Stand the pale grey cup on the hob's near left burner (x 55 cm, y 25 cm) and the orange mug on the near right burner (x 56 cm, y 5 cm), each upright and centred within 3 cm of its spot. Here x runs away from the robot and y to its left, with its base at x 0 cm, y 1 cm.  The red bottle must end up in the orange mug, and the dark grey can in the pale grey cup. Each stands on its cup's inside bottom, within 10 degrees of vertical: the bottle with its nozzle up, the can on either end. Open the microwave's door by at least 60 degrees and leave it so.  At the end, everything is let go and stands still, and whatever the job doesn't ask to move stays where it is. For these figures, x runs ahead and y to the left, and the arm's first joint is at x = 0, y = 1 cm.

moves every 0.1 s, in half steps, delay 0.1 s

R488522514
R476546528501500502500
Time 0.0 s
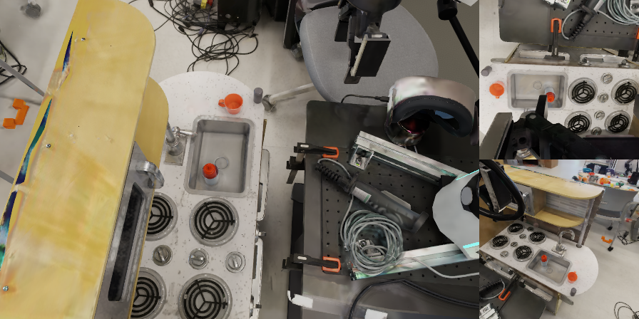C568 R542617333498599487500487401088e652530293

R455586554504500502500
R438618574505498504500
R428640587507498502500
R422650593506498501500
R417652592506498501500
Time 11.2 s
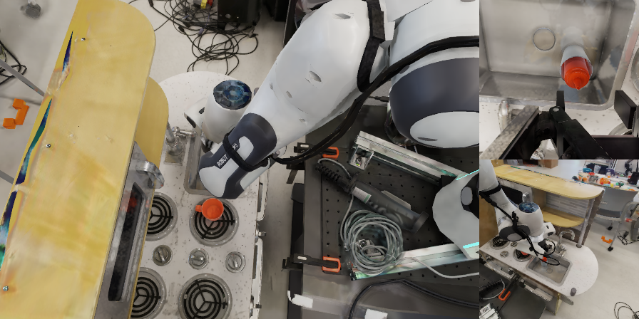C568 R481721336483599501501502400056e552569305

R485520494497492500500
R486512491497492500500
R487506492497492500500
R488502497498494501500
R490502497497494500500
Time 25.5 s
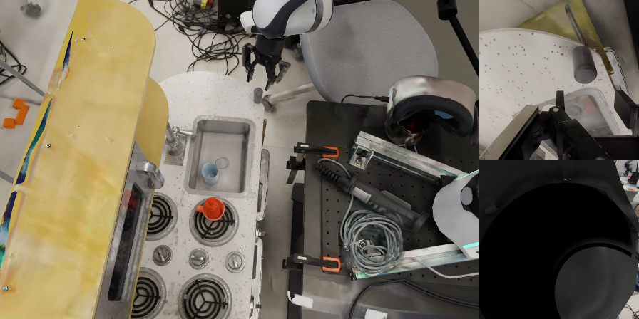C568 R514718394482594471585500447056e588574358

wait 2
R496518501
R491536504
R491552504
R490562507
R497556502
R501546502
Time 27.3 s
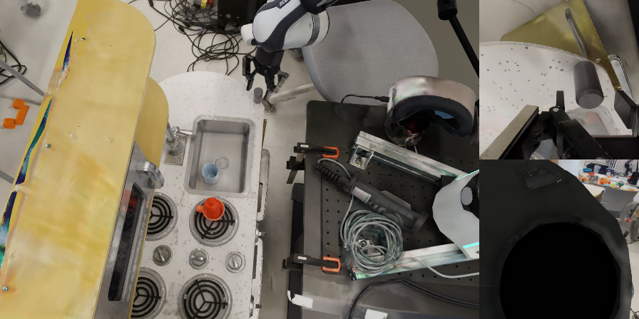C568 R514728394481594471584500446056e586581360

hold
hold
hold
hold
hold
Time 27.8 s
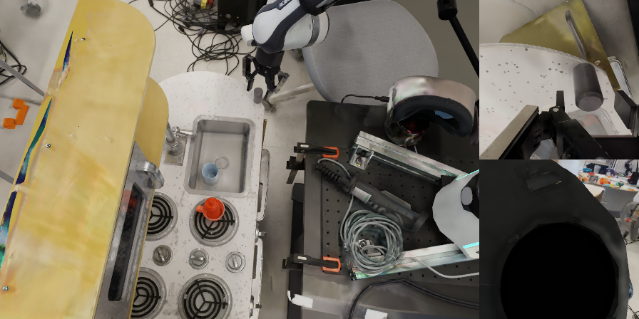C568 R514729394482594472585500447056e586581360

hold
hold
hold
hold
hold
R502498499500500500460
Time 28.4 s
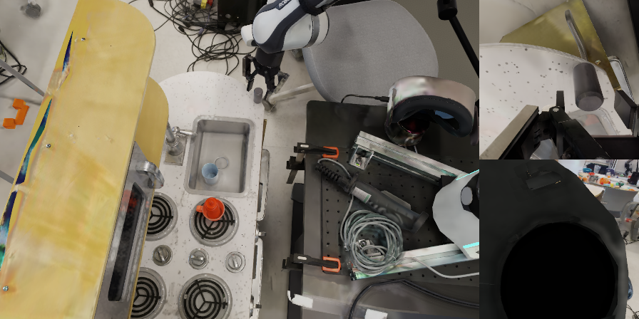C568 R514729394481594471584500446056e586581360

R502498499500500500460
R502498499500500500460
R502498499500500500460
R502498499500500500467
R502498499500500500473
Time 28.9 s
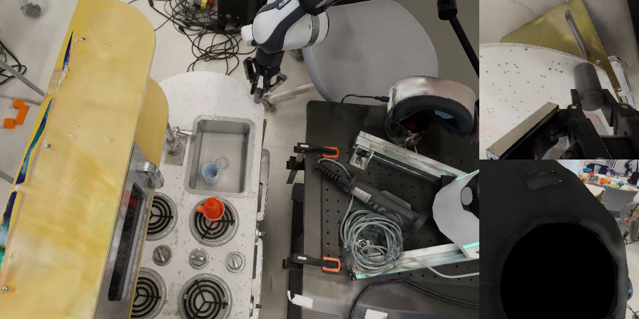C568 R514729394481594471584500446028e586581360

R502498499499500498473
R502498499499500498473
R503472488
R506444475
R472438436500504500490
R434442399500508500490
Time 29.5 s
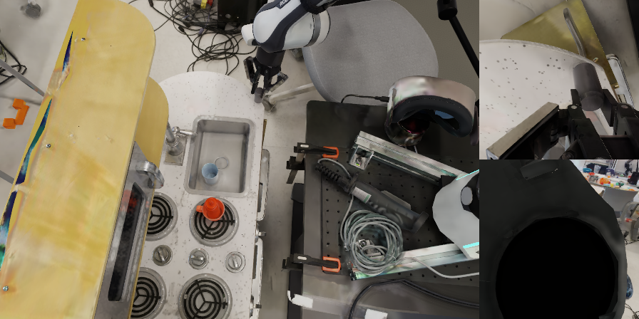C568 R514726392481594471584500446028e585579359

R408460361499512498490
R399478338499514498490
R400490333500516497490
R406494338500518497490
R411498344499518498490
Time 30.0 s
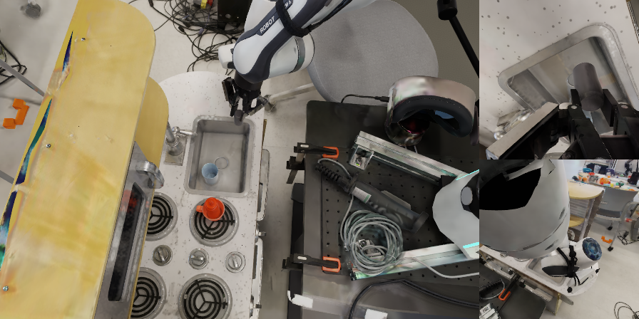C568 R498720366480594472581500442028e577572350

R410500350500518500490
R420508370500518500490
R425516386500516500490
R445526424497514500490
R461536454497510500490
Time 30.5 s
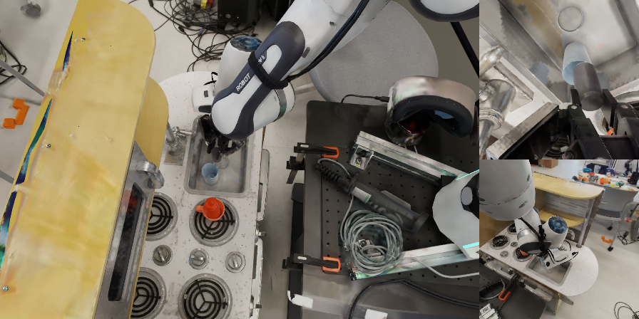C568 R482721337478594475576501435028e566572338

R476534485497508500490
R481528504498508501490
R479520508498506501490
R475514506498506501490
R475512504497506502490
